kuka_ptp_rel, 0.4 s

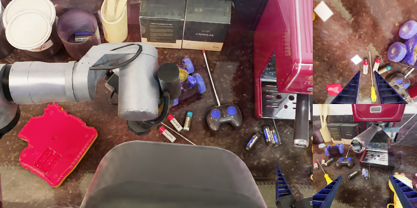R joints 66 -45 -12 -137 6 -17 -46, 238 -314 124, 92 27 -28, 28 -96 -1, 103. L joints -79 39 -64 -107 74 88 -50, 333 7 77, 11 -7 -99, 81 -58 13, 31. Camera 61 -13 931, 34 2 -94, 7 -100 0

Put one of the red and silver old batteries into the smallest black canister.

L: PTP_REL {A1 -0.12, A2 -2.26, A3 -0.93, A4 -0.07, A5 -0.61, A6 0.05, A7 -0.76}
L: GRIP(31.8)
